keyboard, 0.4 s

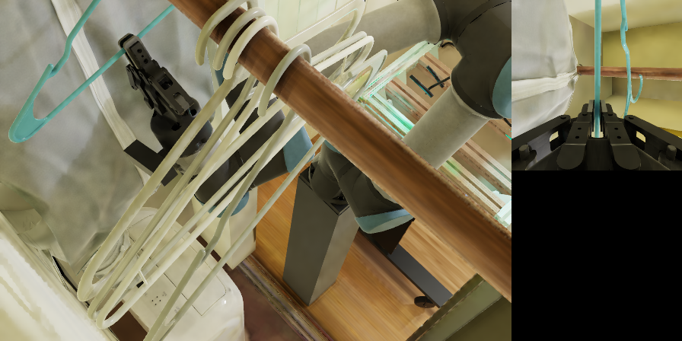R -147 587 463, -36 -89 28, 62 -45 -64, 7. Camera 1379, 0 89 45, 100 0 0

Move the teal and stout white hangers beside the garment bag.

> d1 r9 w8 k1 x7
